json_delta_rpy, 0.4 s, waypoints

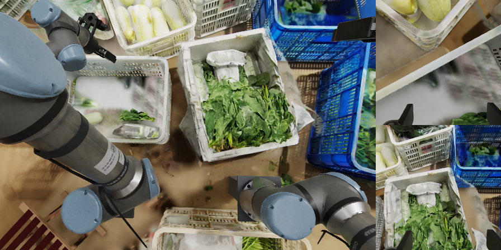R 382 -324 792, 47 2 -88, 2 -100 -1, 87. L 573 362 341, 10 -14 -98, -47 -88 7, 87. Camera 150 -14 1129, 16 2 -99, 2 -100 -1

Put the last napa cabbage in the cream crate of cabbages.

{"right": {"position": {"x": 0.0, "y": 0.0, "z": 0.1}}, "left": {"position": {"x": -147.3, "y": 139.8, "z": 6.2}, "rotation": {"roll": 5.8, "pitch": 3.2, "yaw": -27.1}}}
